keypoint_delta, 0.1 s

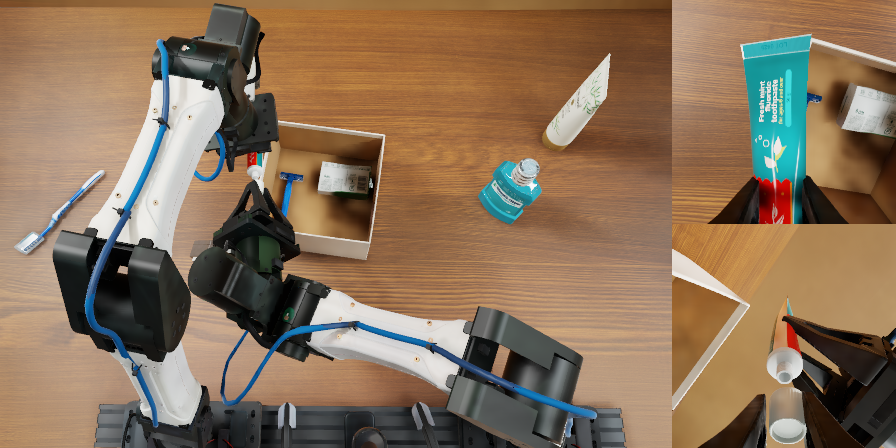R -110 732 277, -11 30 95, -59 -79 18, 18. L -121 756 364, 9 99 13, 99 -10 12, 21. Camera 927, 0 95 30, 100 0 0

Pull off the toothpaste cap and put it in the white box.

R501500499494490502510512497 L500500500492501499508499501
